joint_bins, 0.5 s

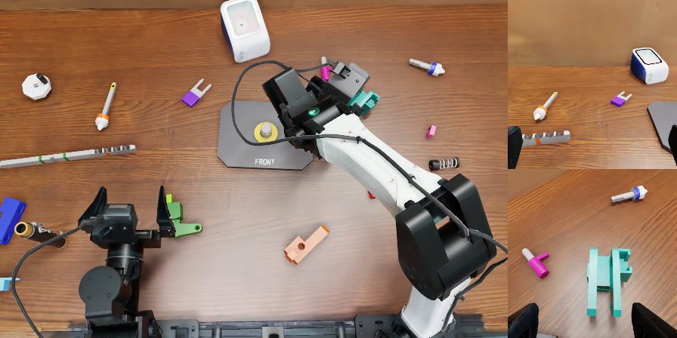R joints 31 112 83 -40 49 62, 441 -136 135, 61 -52 -61, -65 -76 -1, 62. L joints 4 1 2 -6 4 0, 244 248 178, 100 -1 -10, -1 -100 -1, 98. Camera 49 44 896, 31 -1 -95, -2 -100 0

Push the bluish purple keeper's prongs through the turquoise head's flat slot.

133 137 110 151 138 135 163 128 128 128 128 128 128 254
